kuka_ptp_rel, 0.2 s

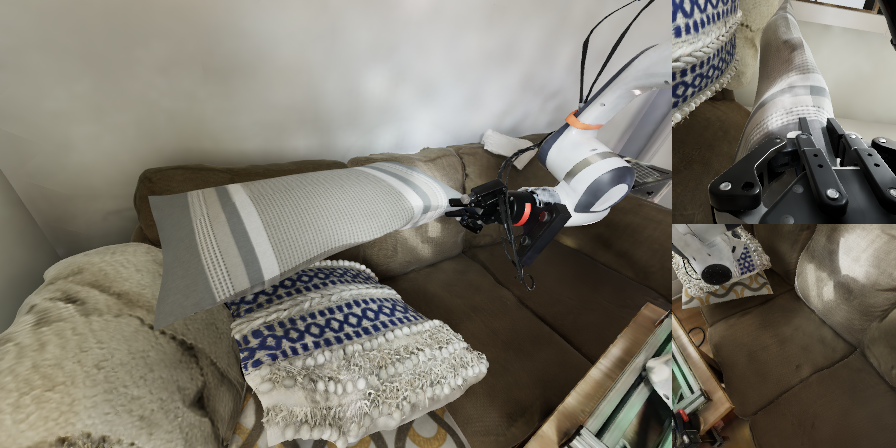R joints 6 12 -14 -155 107 90 -84, 437 194 648, 40 91 2, -12 3 99, 22. Camera 148 672 937, 69 -45 -57, -51 -86 6

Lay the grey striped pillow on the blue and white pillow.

PTP_REL {A1 -0.07, A2 1.03, A3 0.17, A4 -2.52, A5 -0.70, A6 -1.81, A7 -2.81}
GRIP(0.3)
